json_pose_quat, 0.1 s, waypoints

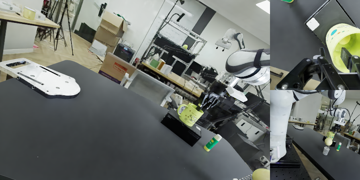R 733 136 172, 0 -1 -100, -55 84 0, 32. Camera 12 474 343, 93 3 -36, 21 -85 48
{"arm": {"position": [0.733, 0.136, 0.172], "rotation": [0.003, 0.285, -0.958, 0.003], "gripper": 0.032}}

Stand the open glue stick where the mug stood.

{"arm": {"position": [0.722, 0.088, 0.214], "rotation": [0.001, 0.283, -0.959, -0.001], "gripper": 0.041}}
